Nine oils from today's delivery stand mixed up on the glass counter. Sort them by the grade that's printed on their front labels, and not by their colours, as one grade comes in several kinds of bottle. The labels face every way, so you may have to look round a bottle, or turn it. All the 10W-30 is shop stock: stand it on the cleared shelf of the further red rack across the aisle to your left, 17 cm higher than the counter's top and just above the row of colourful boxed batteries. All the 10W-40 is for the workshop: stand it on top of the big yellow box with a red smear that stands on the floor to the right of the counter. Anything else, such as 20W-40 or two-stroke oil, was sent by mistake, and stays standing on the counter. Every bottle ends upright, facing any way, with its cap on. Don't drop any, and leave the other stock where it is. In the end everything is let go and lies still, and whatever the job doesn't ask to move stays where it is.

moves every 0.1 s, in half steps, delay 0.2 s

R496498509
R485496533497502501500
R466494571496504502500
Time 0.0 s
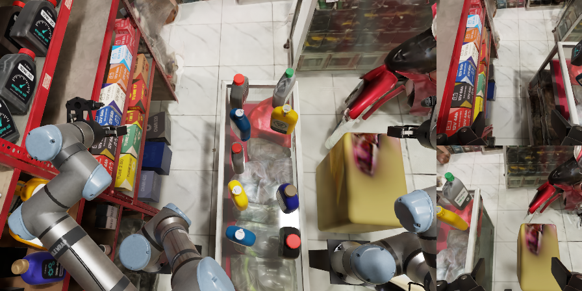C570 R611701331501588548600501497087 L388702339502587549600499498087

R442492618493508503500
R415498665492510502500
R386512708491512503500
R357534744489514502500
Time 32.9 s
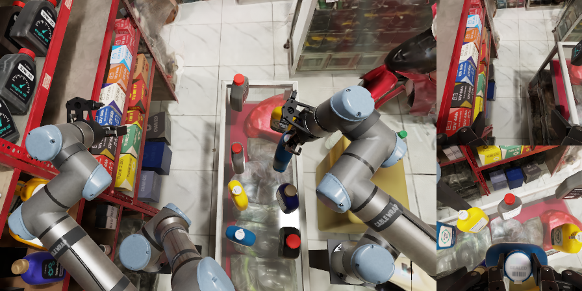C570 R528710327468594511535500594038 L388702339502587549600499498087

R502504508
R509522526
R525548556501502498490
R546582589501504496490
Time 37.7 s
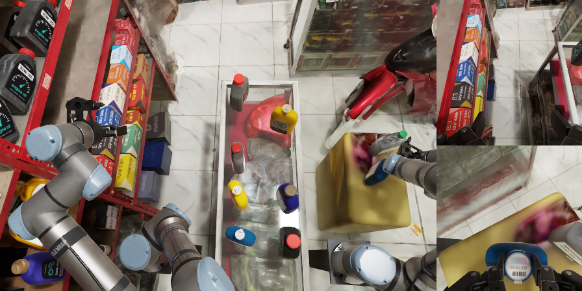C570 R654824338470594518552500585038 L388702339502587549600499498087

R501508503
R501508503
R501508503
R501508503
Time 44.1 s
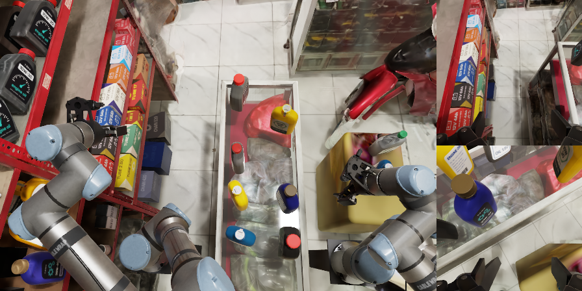C570 R575752301470594518551500586088 L388702339502587549600499498087

R256476458494390523500
R293480459497408519500
R261482433495392525500
R240484399494382530500
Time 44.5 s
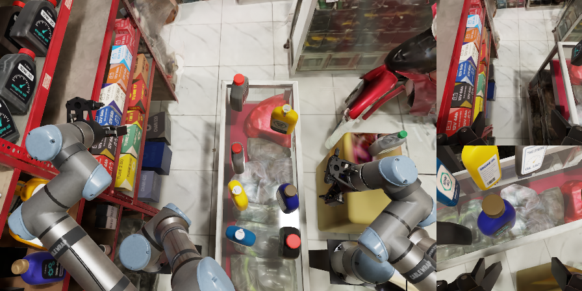C570 R553749299460592504519504598088 L388702339502587549600499498087

R291488412495404525500
R274490381494392530500
R278494357492390533500
R325498380494414527500
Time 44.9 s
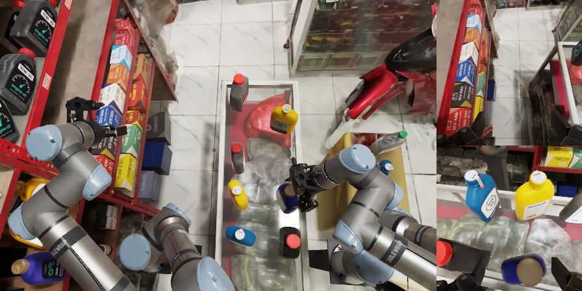C570 R526748289454587483475506597088 L388702339502587549600499498087

R332500367493414529500
R357504372492424526500
R386504389494436523500
R422504419496454517500
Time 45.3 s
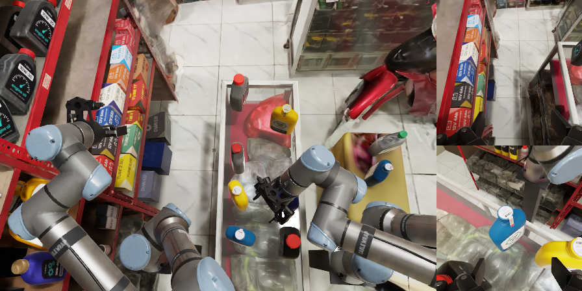C570 R503747274454581462440503580088 L388702339502587549600499498087

R453502449498472511500
R475500473498486506500
R487500487499494502500
R494500494
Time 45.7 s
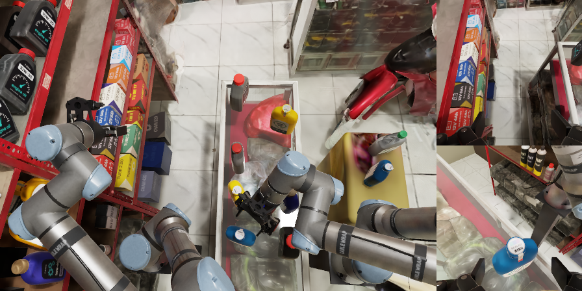C570 R494748264457577453426500567088 L388702339502587549600499498087

hold
hold
hold
hold
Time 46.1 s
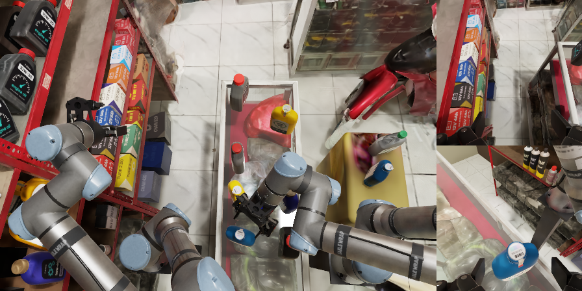C570 R493748263458577452425500566088 L388702339502587549600499498087

hold
R497510498500500500481
R492518494500500500481
R492520494500500500481
R491526489
R491528489500500500491
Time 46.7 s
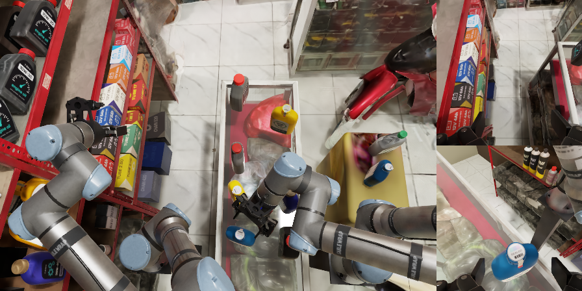C570 R493749263457577452425500566077 L388702339502587549600499498087

R489528488
R489528488
R491526489
R491526489
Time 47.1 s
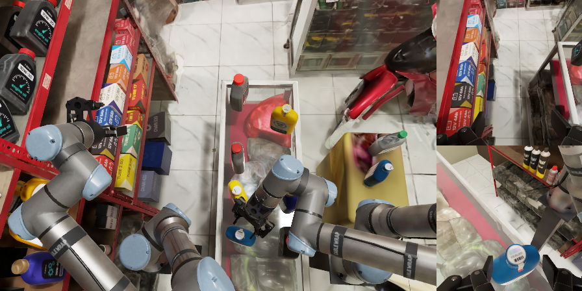C570 R491751262457577452425500566069 L388702339502587549600499498087

R492524490
R496518492
R496518492
R494516494
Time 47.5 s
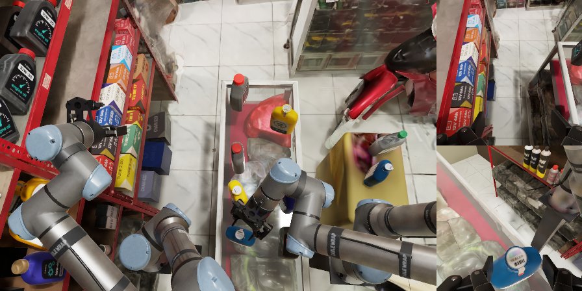C570 R490754260457576452425500566069 L388702339502587549600499498087

R494516494
R496516495
R496516495
R496514495
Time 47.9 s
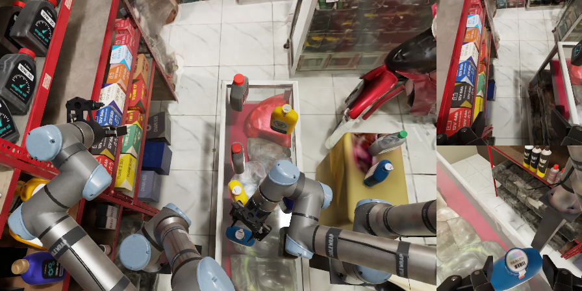C570 R489756260457576452425500566069 L388702339502587549600499498087

R496514495
R498510496
R498510496
R499510497
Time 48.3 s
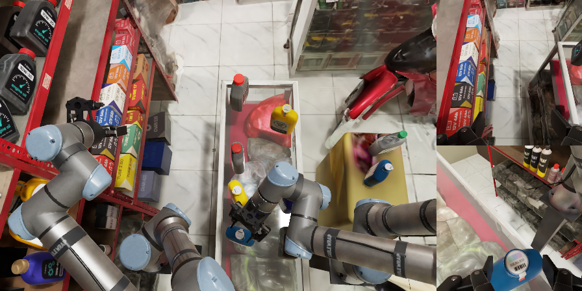C570 R489757259457576452425500566069 L388702339502587549600499498087

R499510497
R499510497
R499510497
R498510496
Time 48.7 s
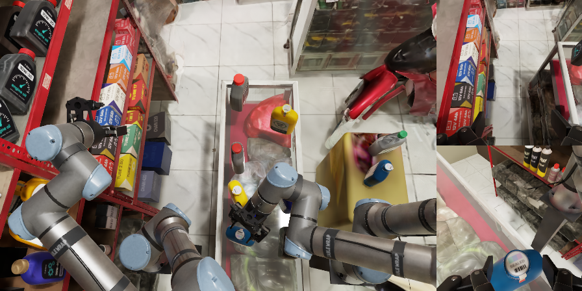C570 R489758259457576452425500566069 L388702339502587549600499498087

R498510496
R498510496
R498510496
R498510496
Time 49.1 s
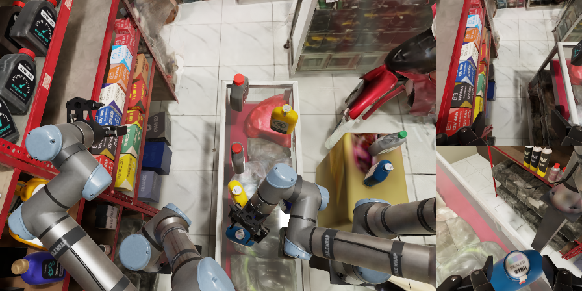C570 R488759258457576452425500566069 L388702339502587549600499498087

R499510497
R499508497500500500460
R501506498500500500460
R501504498500500500460
